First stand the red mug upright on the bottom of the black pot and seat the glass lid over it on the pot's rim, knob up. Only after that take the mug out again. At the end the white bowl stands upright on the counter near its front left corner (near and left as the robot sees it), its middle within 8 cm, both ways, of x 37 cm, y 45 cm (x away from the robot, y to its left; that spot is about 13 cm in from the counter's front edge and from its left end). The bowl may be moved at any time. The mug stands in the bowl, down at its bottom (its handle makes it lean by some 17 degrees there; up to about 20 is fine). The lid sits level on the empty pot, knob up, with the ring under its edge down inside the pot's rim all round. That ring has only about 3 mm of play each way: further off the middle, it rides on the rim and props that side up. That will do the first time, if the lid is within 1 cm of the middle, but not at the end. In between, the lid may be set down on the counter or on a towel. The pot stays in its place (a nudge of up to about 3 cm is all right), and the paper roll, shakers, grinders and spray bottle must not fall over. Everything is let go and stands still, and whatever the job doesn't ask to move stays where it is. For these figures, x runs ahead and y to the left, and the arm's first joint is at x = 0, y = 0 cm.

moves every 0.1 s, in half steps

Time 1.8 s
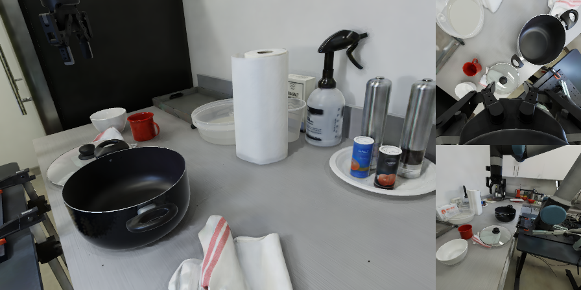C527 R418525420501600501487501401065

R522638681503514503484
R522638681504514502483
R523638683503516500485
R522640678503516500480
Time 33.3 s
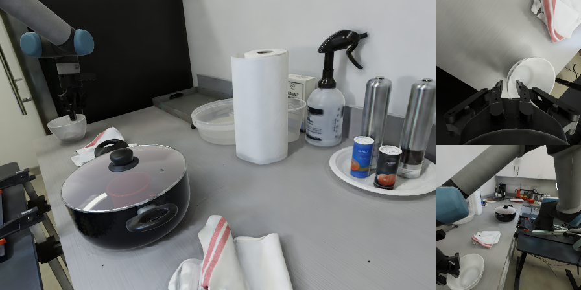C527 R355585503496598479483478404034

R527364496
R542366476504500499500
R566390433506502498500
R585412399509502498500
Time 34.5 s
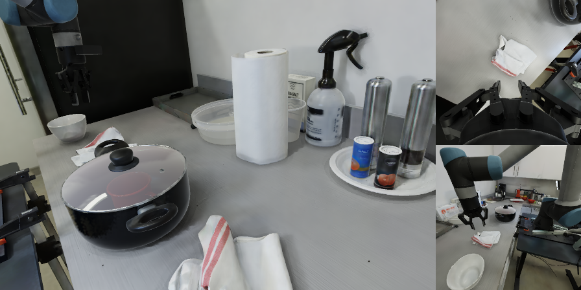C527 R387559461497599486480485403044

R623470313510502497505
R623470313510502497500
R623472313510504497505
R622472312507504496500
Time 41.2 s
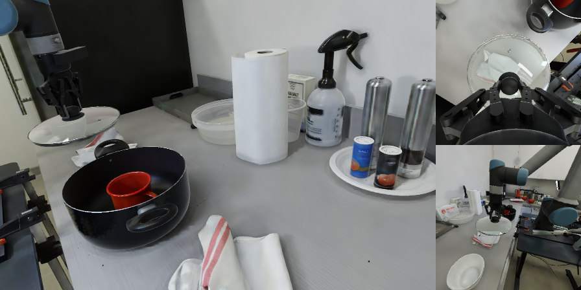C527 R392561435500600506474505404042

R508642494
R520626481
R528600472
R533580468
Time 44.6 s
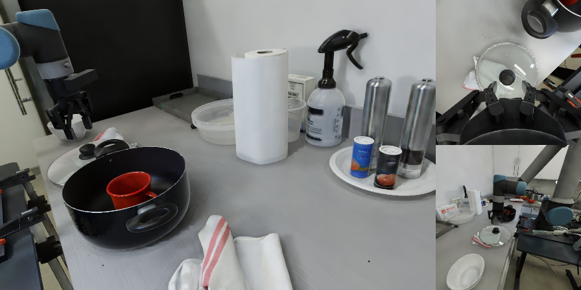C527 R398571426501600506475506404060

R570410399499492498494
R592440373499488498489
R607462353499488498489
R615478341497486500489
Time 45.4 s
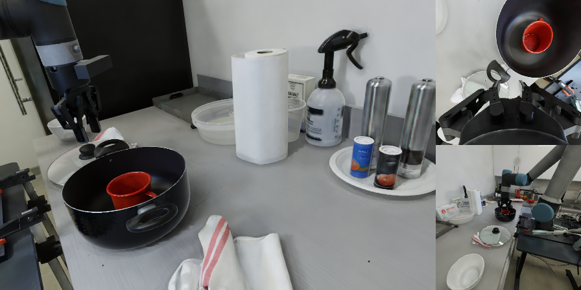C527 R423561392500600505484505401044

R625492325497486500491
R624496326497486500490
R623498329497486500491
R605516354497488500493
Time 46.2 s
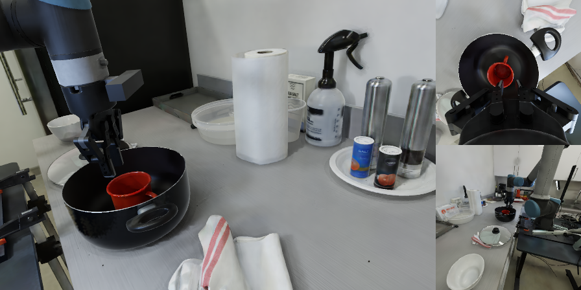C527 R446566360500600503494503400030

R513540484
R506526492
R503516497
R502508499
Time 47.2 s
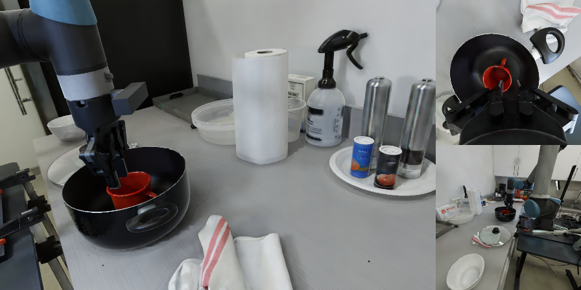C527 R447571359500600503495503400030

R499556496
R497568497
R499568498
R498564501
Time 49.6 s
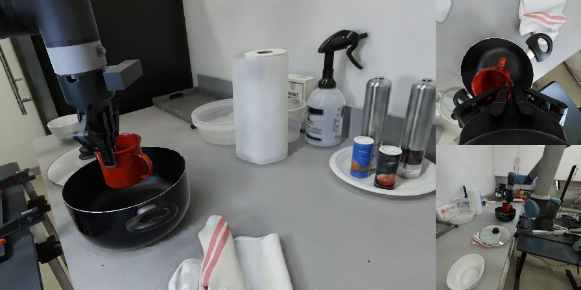C527 R446558359500600503494503400005

R445396569498500494496
R424430593496500493496
R400458624495500491496
R382478643494500489496
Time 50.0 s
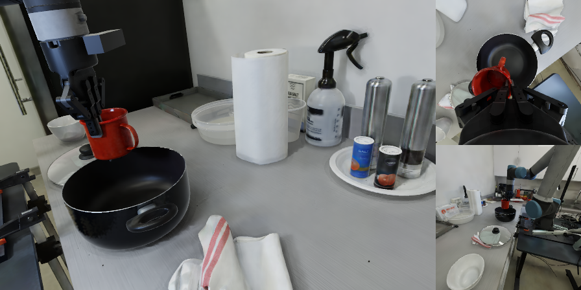C527 R439549369502600502494502400005

R370490656494500489496
R363494664495500488496
R360498667495500488496
R359498668495500488496
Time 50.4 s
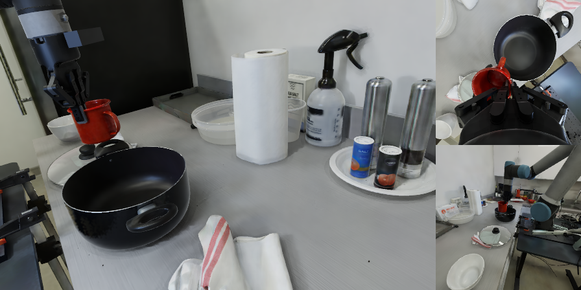C527 R423548389506600500494500400005

R357498669495500488496
R356498668495500488496
R354498669495500488496
R354500669495500488496
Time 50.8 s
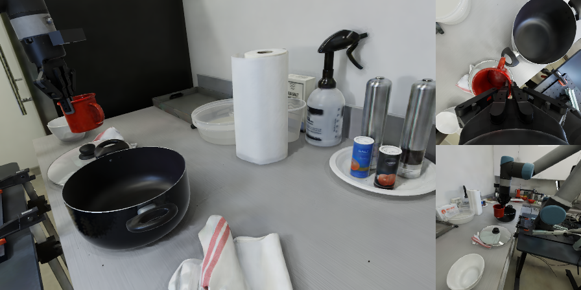C527 R406549409510599497494498400005

R355498671495500488496
R357498672495500488496
R357498672495500488496
R357498672495498488496
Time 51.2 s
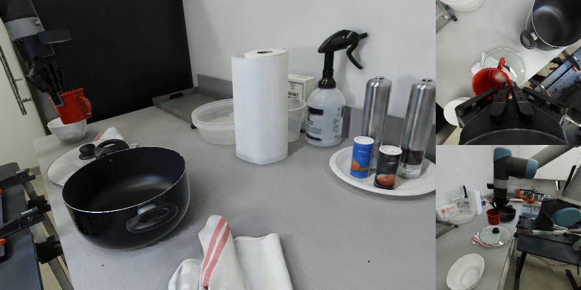C527 R389549430515599495494496400005

R357498672495498488496
R357498672495498488496
R355498673495500488496
R355498673495500488496
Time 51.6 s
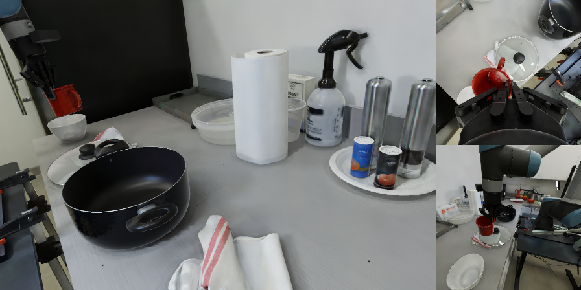C527 R375549448519598493494494400005

R355502673497500487496
R354506672496500485496
R370522654495500488496
R383538635497500490496
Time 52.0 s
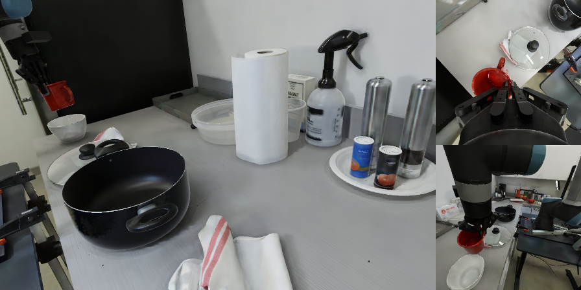C527 R356551470524597491493492401005

R415550598498500494496
R441556567
R465550539
R481540521
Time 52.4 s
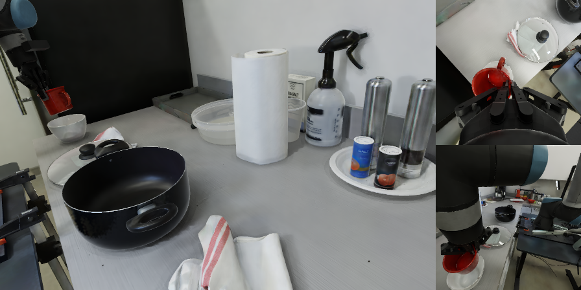C527 R348557480526596490493491401005

R490526510
R495514507
R497506503
R497500503
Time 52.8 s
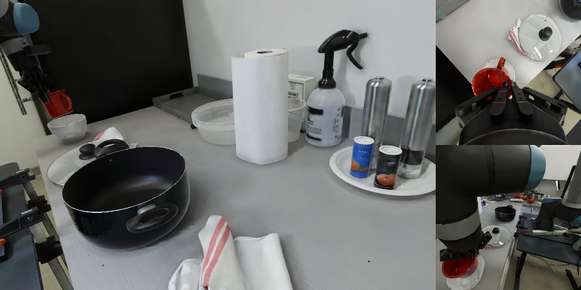C527 R347560481526596490493492401005

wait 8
R501520502
R501544504
R503568503
R501588502
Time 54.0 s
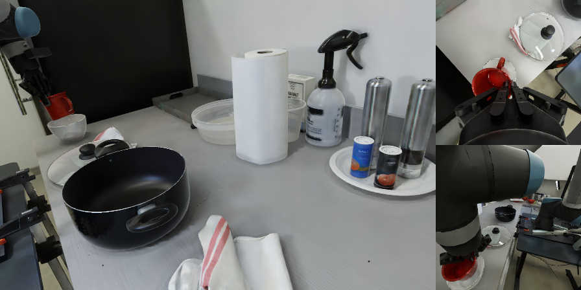C527 R347564481526596491493492401004

R503590497
R505588496
R505576493
R508566494
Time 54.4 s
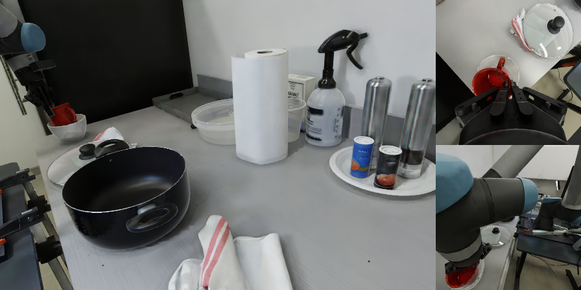C527 R347573482526596491493492401004

R508554494
R509544492
R508532494
R506522495
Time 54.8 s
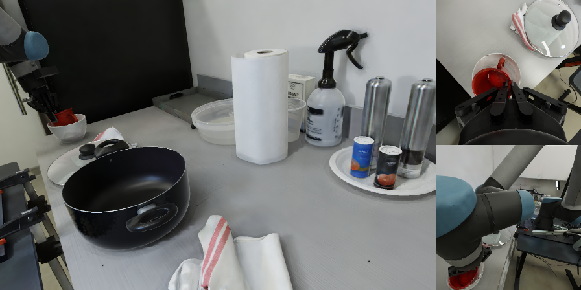C527 R348578481526596491493492401004

R506514495
R503510495
R503508495
R503508495
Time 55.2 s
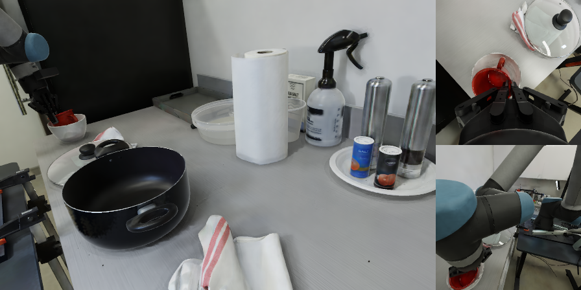C527 R348579481526596491493492401004

R503506495
R503504497
hold
hold
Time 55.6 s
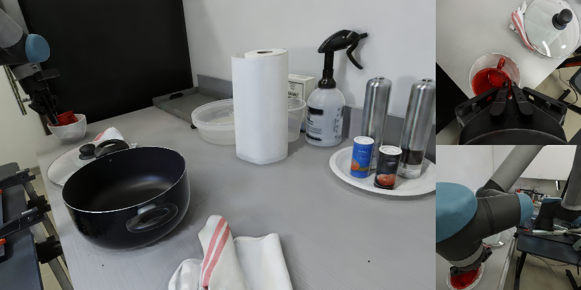C527 R348580481526596490493492401004

hold
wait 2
R498498501500500500514
hold
R498498501500500500510
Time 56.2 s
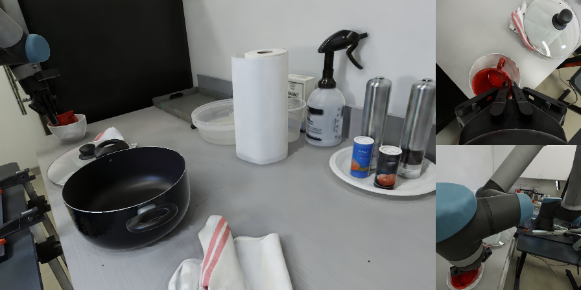C527 R348580481526596490493492401008

R498498501500500500510
R493474504
R484450506
R484426503
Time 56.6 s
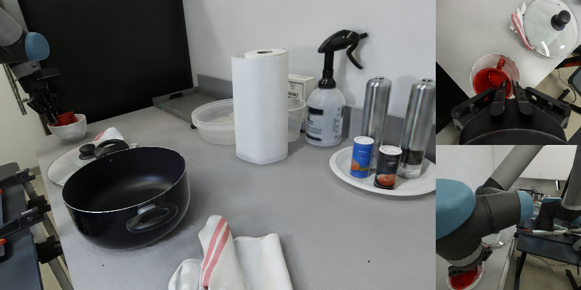C527 R348578481526596490493491401014

R484410500
R508422478503498503505
R530440457505498506505
R570462422509498511514
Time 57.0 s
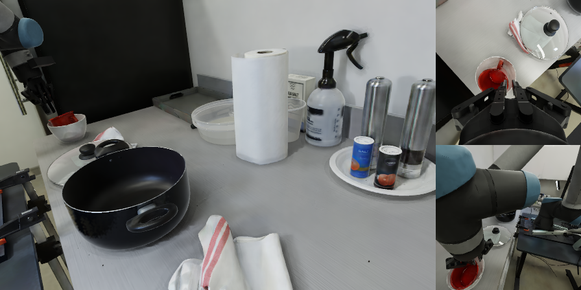C527 R348569479525596490494492401016

R602480391511500517514
R628490366514500520518
R644496351515500521517
R652500341515500521519
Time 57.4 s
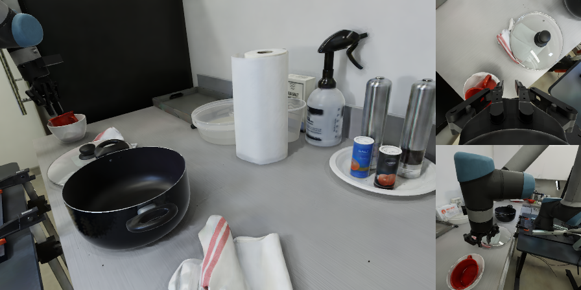C527 R363567464518598495494496400031

R654502337515500521517
R654502335515500521519
R654502335516500523517
R643512346515500521517
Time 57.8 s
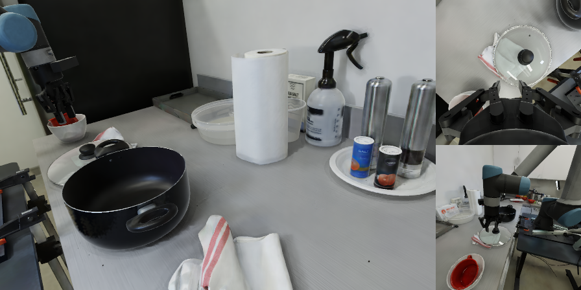C527 R382567445508600501494501400048

R632522361514500520515
R597536397510500515509
R568548429508500509507
R540546457505500506500
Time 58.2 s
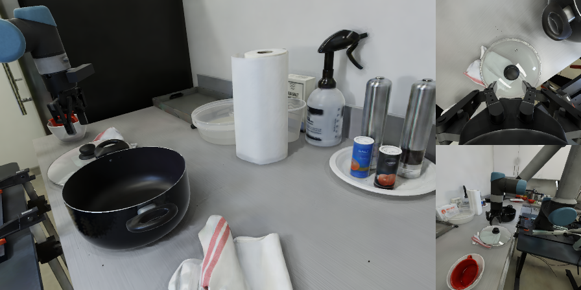C527 R395571431502600505494505400060

R521542478
R510530490
R503520495
R500512497
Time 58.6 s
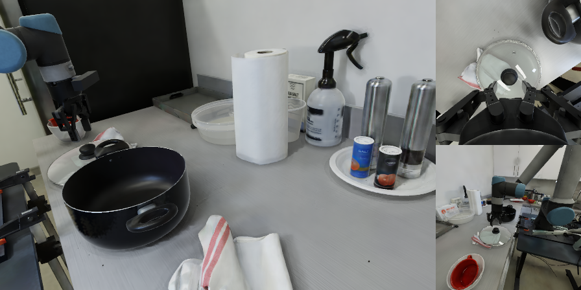C527 R397575430501600506494506400060

R499508498
R499504498
R499504498
hold
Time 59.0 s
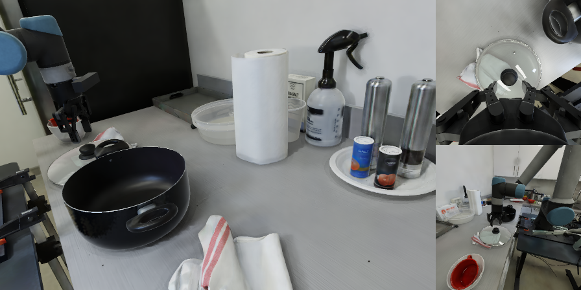C527 R397576430500600506494506400060

hold
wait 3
R501522502
R501546504501500502500
R501562504
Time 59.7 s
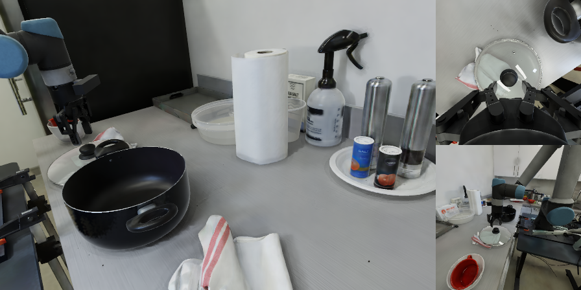C527 R397578430500600506494506400060

R501570504
R501562504
R500552503
R500534503
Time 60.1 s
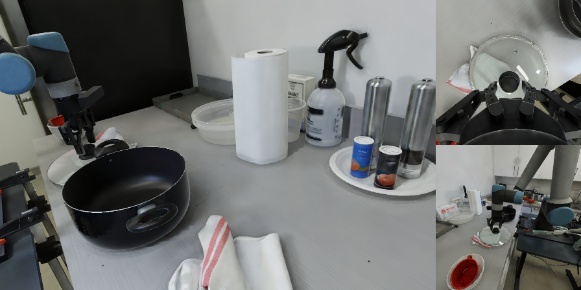C527 R397586430500600507494507400060

R498520501
R498510501500500500460
R498502501500500500460
R500498500500500500460
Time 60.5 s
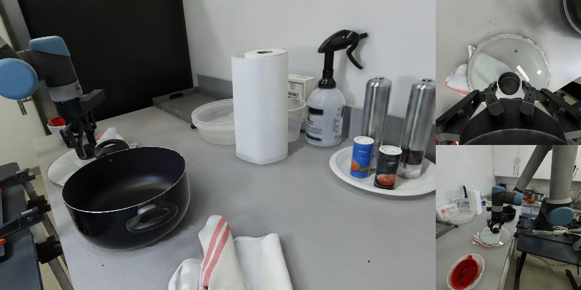C527 R397587430500600507494507400054

hold
R500496500500500500460
R500494500500500500460
R497472503500500500460
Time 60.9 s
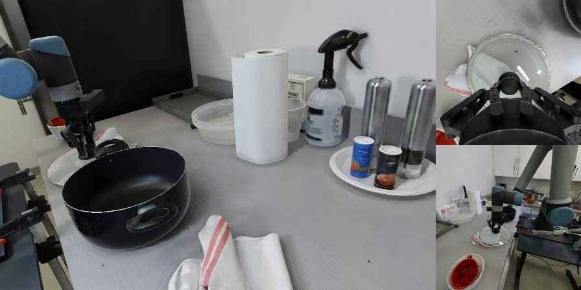C527 R397587430499600507494506400042

R495452507500500500460
R484430518
R471418531
R473396530
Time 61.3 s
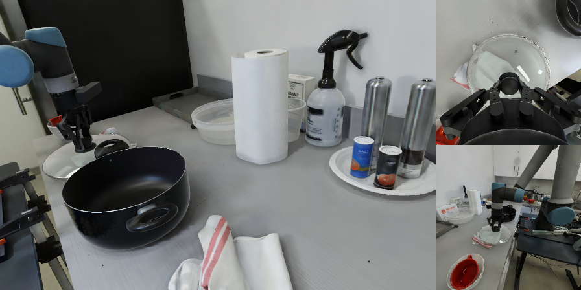C527 R395581431499600506494506400042

R476378527
R486350517
R493326511
R508332494
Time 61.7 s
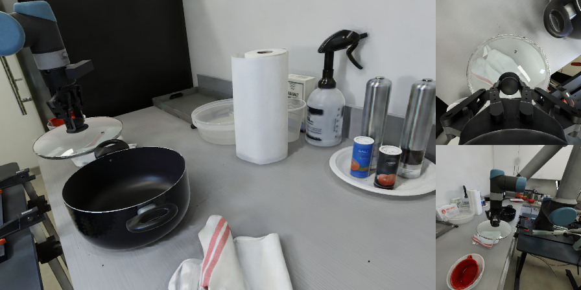C527 R393565434499600506494506400042

R521346478
R545380450
R567412424499498498490
R591444394
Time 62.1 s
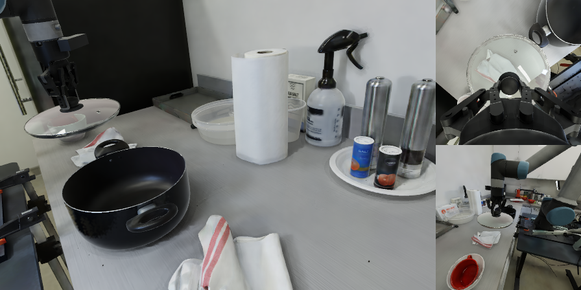C527 R397550428499600506494506400042

R612466372496500498490
R626480355
R633490344
R637494336496500498490
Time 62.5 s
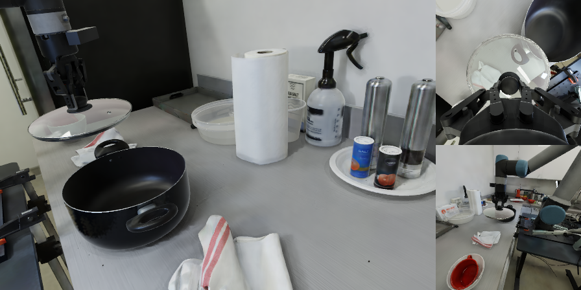C527 R412547412499600505494504400042

R637496333
R639496332494500499490
R639498332
R640502333493500498490
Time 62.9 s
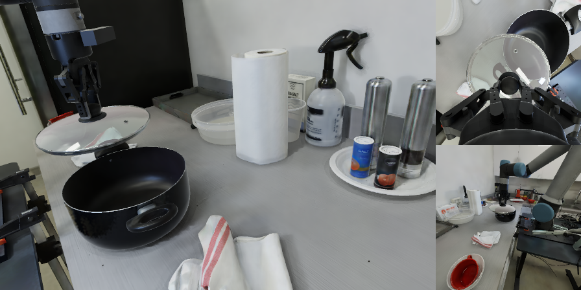C527 R428548393499600503494503400042

R640506333493500498490
R622520353
R605534375
R574546411
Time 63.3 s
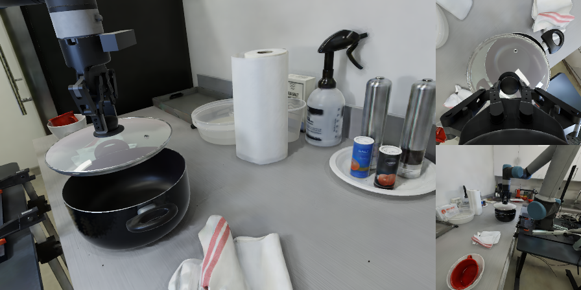C527 R443550375499600501494501400042

R548552442
R530546467
R516540482
R508526491
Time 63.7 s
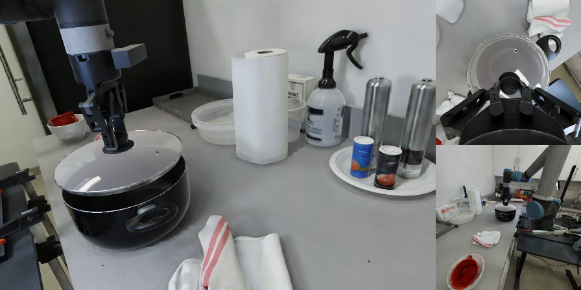C527 R447556370500600500494500400042

R505516496
R503508497
R503502497
hold
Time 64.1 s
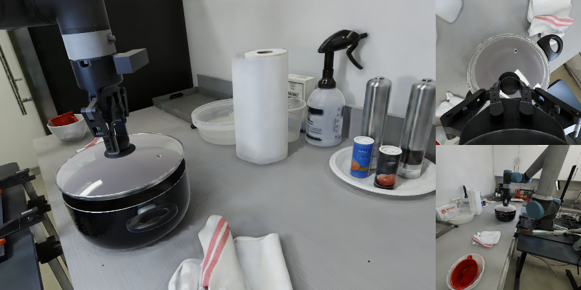C527 R447558369500600500494500400042

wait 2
R500508497
R500518497
R500524497
R499526498
R499526498
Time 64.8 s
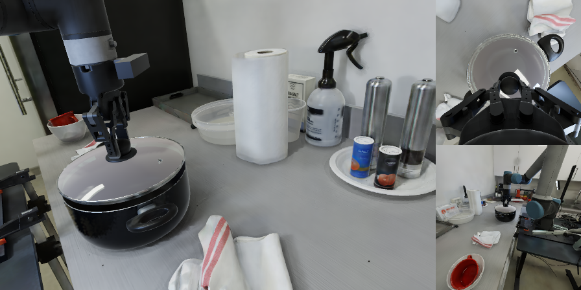C527 R448560369500600500494500400042

R500526500
R500524500
R498522501
R498516501
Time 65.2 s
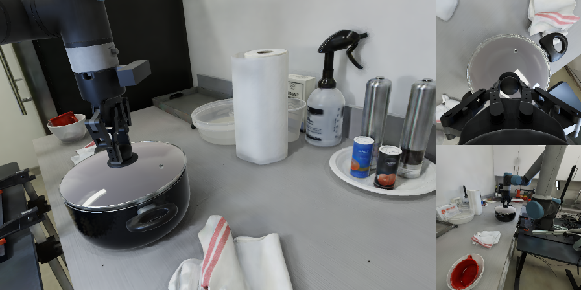C527 R448563369500600500494500400042

R498512501
R498508501
R498504501
hold
